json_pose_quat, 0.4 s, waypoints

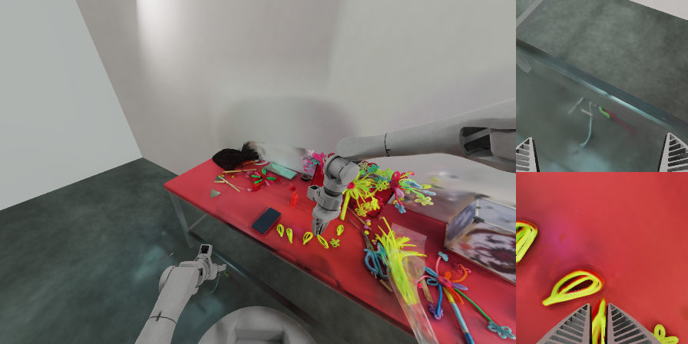R 480 -237 50, 1 -3 -100, 44 -90 3, 13. L 438 245 -195, 50 3 -87, 2 -100 -2, 119. Base. Camera 46 28 646, 83 1 -55, 3 -100 3
{"right": {"position": [0.480, -0.237, 0.050], "rotation": [0.014, 0.974, 0.226, 0.003], "gripper": 0.013}, "left": {"position": [0.438, 0.245, -0.195], "rotation": [0.013, -0.966, -0.005, -0.259], "gripper": 0.119}, "base": [0.000, 0.000, 0.000]}

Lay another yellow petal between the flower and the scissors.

{"right": {"position": [0.415, -0.317, 0.038], "rotation": [0.007, 0.999, 0.046, -0.003], "gripper": 0.010}}
